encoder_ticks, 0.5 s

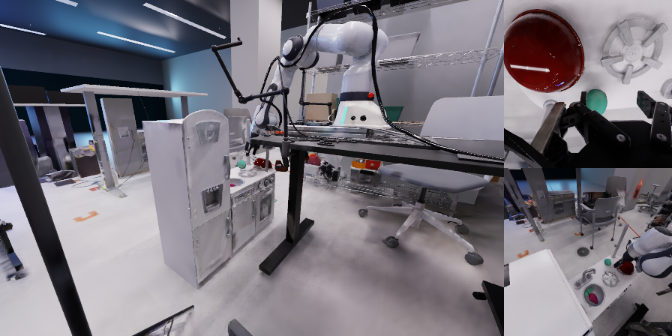R joints -18 72 9 -95 -16 179 -3, 637 -53 121, 23 9 -97, -6 100 8, 75. Camera -240 977 434, 62 -73 -29, -77 -64 0
1838,2868,2156,962,1861,4086,2012,75

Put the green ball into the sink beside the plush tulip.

1906,2943,2113,1092,1880,4106,2049,75
